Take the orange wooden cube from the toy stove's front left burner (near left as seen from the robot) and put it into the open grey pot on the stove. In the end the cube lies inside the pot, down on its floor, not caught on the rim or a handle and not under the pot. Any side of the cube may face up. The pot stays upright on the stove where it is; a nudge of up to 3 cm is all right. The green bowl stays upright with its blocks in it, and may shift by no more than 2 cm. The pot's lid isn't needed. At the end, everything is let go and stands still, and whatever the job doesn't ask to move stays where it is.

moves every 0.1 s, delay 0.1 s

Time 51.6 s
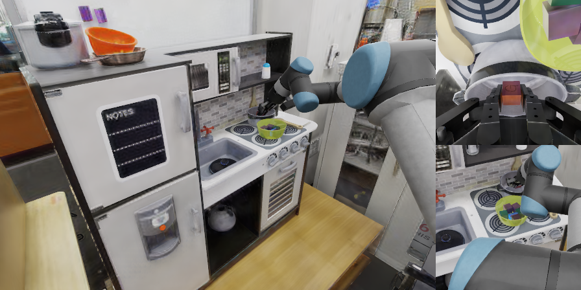C529 R545607506461579547423500437023

R494505503
R494504503
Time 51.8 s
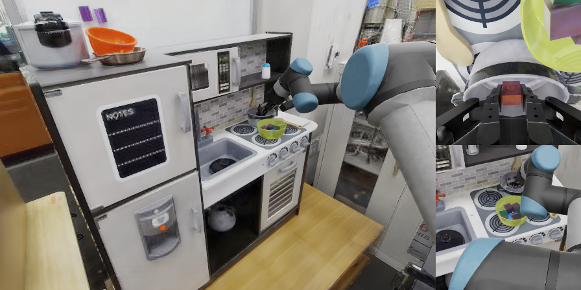C529 R545608506461579547423500437023

R494504502
R494503502
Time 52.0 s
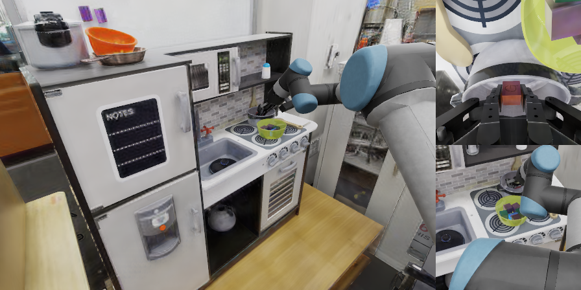C529 R545608506461579547423500437023

R495503502
R495503502
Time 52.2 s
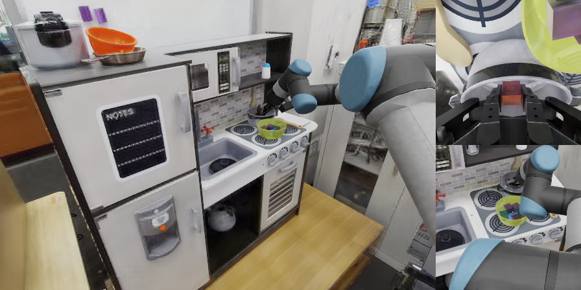C529 R544609507461579547423500437023

R495503502
R495502502
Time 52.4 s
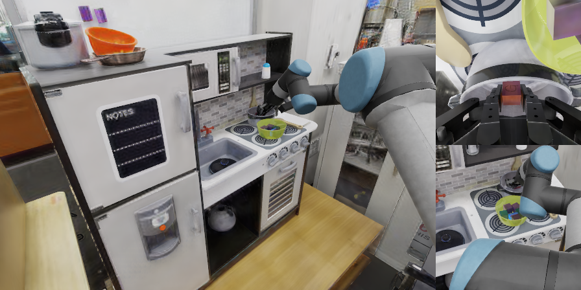C529 R544609507461579547423500437023

R495502502
R495502502
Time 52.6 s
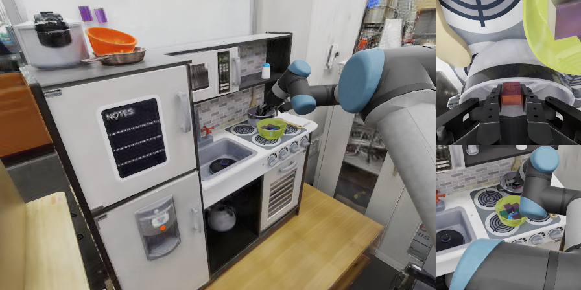C529 R544609507461579547423500437023

R495503501
R495503501
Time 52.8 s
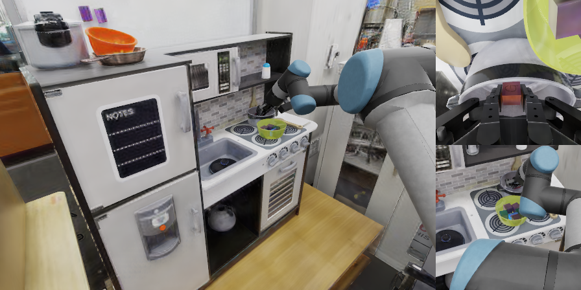C529 R544610508461579547423500437023

R495503501
R495502501
